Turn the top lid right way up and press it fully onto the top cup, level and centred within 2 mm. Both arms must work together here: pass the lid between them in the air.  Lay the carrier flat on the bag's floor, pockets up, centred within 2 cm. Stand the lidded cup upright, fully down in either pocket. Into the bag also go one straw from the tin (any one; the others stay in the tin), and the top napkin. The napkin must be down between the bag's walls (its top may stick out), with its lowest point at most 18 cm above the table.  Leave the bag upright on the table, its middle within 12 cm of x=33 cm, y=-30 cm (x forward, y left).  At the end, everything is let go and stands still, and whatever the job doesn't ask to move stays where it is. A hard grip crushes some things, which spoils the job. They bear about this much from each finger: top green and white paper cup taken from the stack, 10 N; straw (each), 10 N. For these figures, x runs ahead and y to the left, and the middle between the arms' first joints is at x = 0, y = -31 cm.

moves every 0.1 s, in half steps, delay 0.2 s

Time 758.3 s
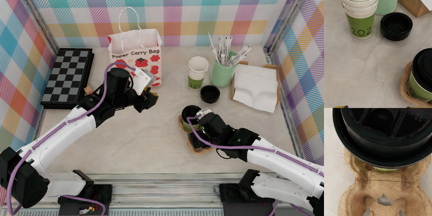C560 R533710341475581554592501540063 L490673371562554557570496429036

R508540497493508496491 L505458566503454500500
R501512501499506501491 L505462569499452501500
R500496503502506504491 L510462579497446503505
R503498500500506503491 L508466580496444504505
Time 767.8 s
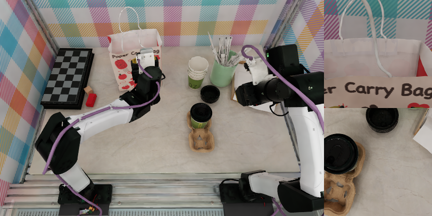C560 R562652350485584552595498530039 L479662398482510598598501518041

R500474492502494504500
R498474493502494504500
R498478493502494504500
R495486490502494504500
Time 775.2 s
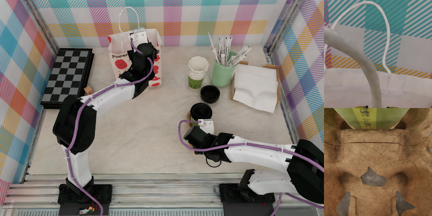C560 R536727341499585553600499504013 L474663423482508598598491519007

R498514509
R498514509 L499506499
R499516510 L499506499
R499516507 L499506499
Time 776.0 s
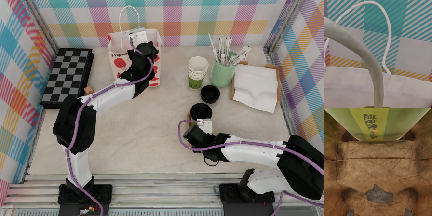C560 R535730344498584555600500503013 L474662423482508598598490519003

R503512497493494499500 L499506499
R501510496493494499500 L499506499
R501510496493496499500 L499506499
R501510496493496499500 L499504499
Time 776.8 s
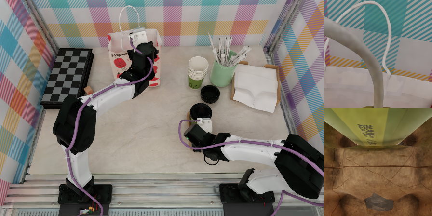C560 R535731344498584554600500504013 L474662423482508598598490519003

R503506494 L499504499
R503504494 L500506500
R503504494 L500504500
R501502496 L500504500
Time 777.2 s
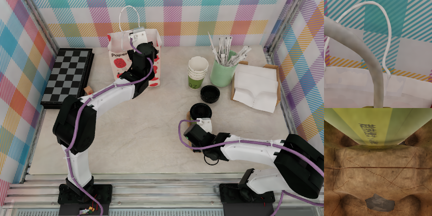C560 R535731344497584554600500505013 L474662423482508598598489519003

R501502496 L500504500
R501502496 L500504500
R503502497 L500504500
R503502497 L500504500
L500504500
L500504500
L500504500
L500504500
L500504500
L500504500
L500504500
R503500497 L500504500
R501498499 L500504500
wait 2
R501498499500500500526
R501498501500500500526
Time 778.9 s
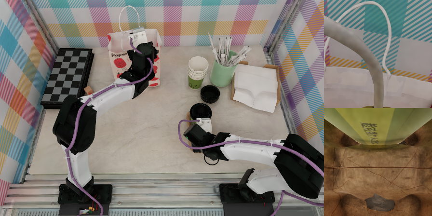C560 R535731344497585553600500505013 L474662423482508598598489519003

R500500500500500500515
R500498500501500501514
R501498501501500501514
R501492501501500501514 L500496500500500497500
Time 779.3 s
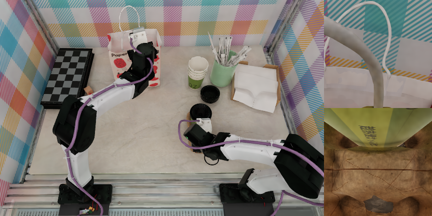C560 R535731344498585553600500505025 L474662423482508598598489519003

R501486501501500501514 L500490500500500494500
R500470500501500501514 L500476500501500493500
R500456503501500501514 L500462500501500493500
R497458506504500501514 L501462499501500493500
R492462512507502504514 L501464499503500494500
R488466519512502505514 L501468499504500493500
R486468522515502508514 L501468499507500493500
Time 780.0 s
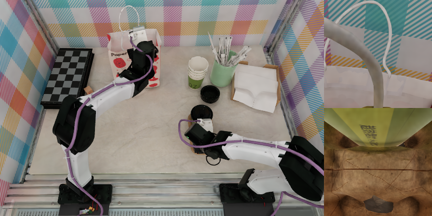C560 R537730341500588548600497506025 L474662424481510598598491520003

R484470523513502509514 L501468499507502493500
R484470523515502508514 L501468499507502493500
R483470525515502511514 L500470497507500493500
R484472523513502509514 L500470497507500493500
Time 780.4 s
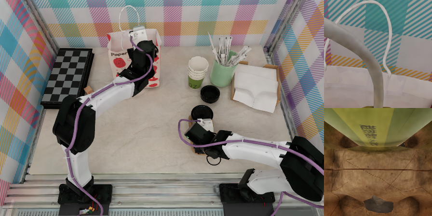C560 R537729341500588547600496506025 L474661424482510598598491519003

R490480520512502505514 L500472497508500491500
R492486517510502504514 L500472497508500491500
R494492513507502501514 L500472497508500491500
R495496509506502503514 L500474497508500494500
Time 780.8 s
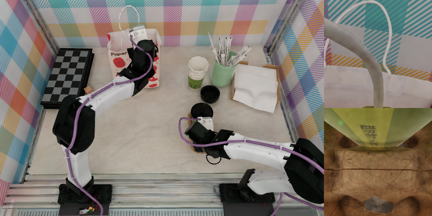C560 R536727342498587550600499506025 L474661424481511598598491520003

R496498507504500501514 L501474499508500494500
R499500504501500501514 L501476499508500494500
R499502501500500500514 L501476499508500494500
R500502497500500500514 L501480499508500494500
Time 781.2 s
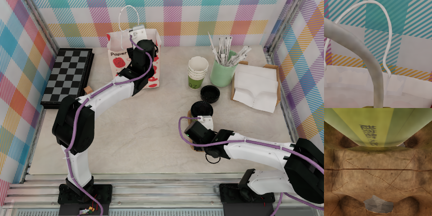C560 R536726344498585552600500505025 L474660423482511598598491520003

R501504499499500499514 L503484500507500495500
R501504499499500499514 L503488500506500497500
R501504499499500499514 L501494501
R500504497499500499514
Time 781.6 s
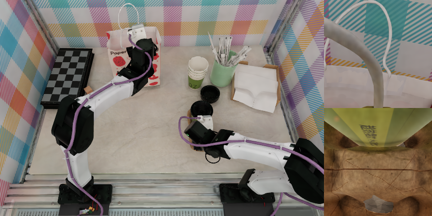C560 R535726344498585553600500505025 L474658423482509598597488519003

R501504499499500499514
R501504499499500499514
R501504499499500499514 L503504500
R501504499499500499514 L501504501
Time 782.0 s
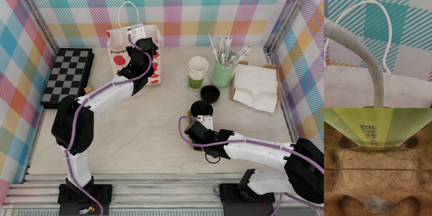C560 R535726344498585553600500505025 L474657423482508598597487519003

R501502499499500499514 L500504500
R501502499500500500514 L500504500
R501500499500500500514 L500504500
R501500499500500500514 L500504500
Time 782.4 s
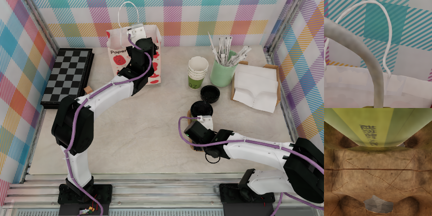C560 R536726344498585552600499505025 L474657423482508598597487519003

R506470500500498500514 L500504500
R510442501500498500514 L500504500
R513418501500496500514 L500504500
R523406502500494500514 L511504475497510500500
R538414494496490496514 L524504452497520500500
R546420488493486493514 L529506432497528500500
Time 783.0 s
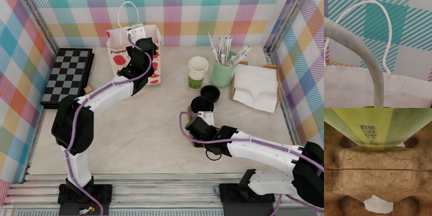C560 R535715346495583556600502505025 L474657423482508598597487519003

R537444482490486493514 L532506437497526500500
R533442481490484496514 L539510438499530501500
R530440481490482496514 L541518437499532501500
R533424484491482498514 L544526427494534503500
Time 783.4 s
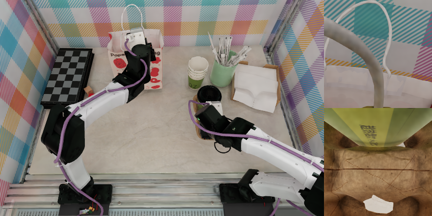C560 R541703347496583556600500508025 L476654414493507600599486508003

R525436485493482499514 L539520441497530503500
R525438482493482499514 L539512441499530501500
R526438480490480499514 L538518437497530503500
R529424483492480500514 L543524426496534504500
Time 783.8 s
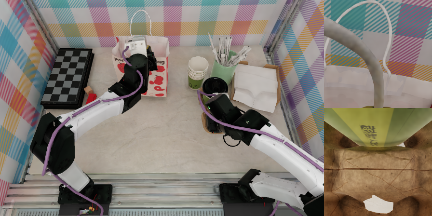C560 R545692348494583556599499512025 L481655404508508599599485494003

R520434483494482503514 L539522438496530504500
R520438481493480502514 L538520437497530506500
R520440478492478500514 L538524434496530507500
R525424482493480502514 L543532423495534509500
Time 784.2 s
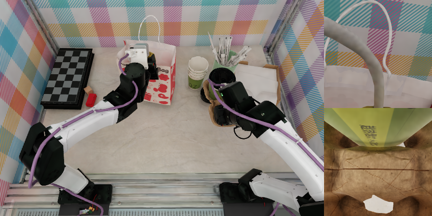C560 R550680349492583556599499516025 L485653395521507597597483480003

R515442484493480502514 L538528437495530509500
R513450482490478502514 L535530437495530509500
R512448481489478501514 L535538434493530510500
R516432485492478503514 L541546421492534512500
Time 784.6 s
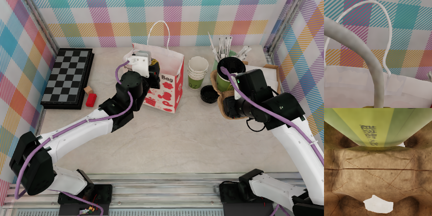C560 R556667350491582556598497520025 L491652384537505593592482465003

R508444483493478505514 L536542436494530513500
R509448481492478503514 L535540437494530513500
R507446480489476503514 L536542433494530513500
R512430484492476506514 L541546421494534513500
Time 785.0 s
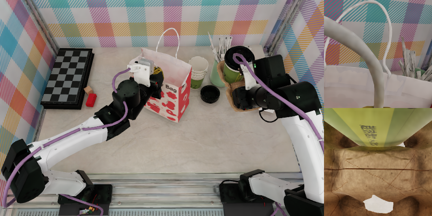C560 R560657351489582556597496523025 L495651375548505588587482454003

R505446483492478506514 L535544434494530513500
R493476475492480506514 L533546433494530513500
R482504473489482506514 L536552427494532513500
R480510477490486508514 L537558426494532513500
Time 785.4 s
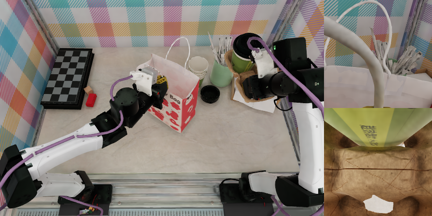C560 R564646352488582556596495528025 L499651365560505580579482442003

R482506484493490507514 L530568443495526514500
R484504488495490509514 L518576465496518513500
R484502488496492510514 L512568481496510513500
R485502492498492509514 L509544487499508507500
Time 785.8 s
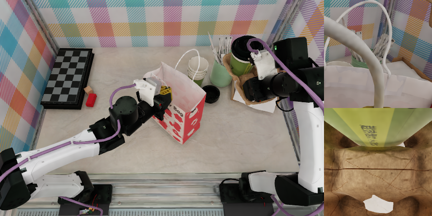C560 R564647350486584553595496531025 L503657356569509572572483433003

R490500493497496506514 L509520490502506504500
R496500496500498503514 L508520491502506504500
R499500499499500501514 L508522491502504504523
R500500500500500500514 L508522491502504504523
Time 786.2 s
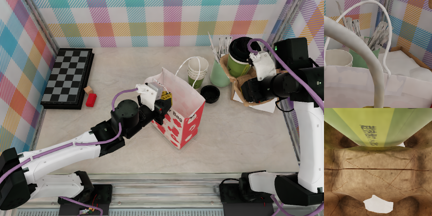C560 R562647349482584551594500534025 L503660356570511571571483432003

R501500499500500500514 L507520493499504504515
R503500500501500499514 L504518498
R503500500501500499514 L503514500
R500500500500500500514 L501514501
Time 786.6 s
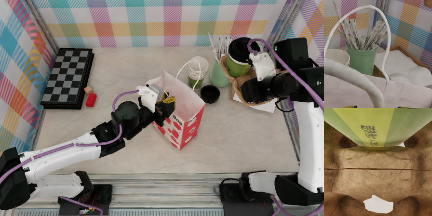C560 R562647349481584551594500534025 L504660355571510569570484430025

R475494515500492500514 L479510481
R451488531500484500514 L458502463
R430482548503478500514 L440492444
R447488538503486500514 L450484457
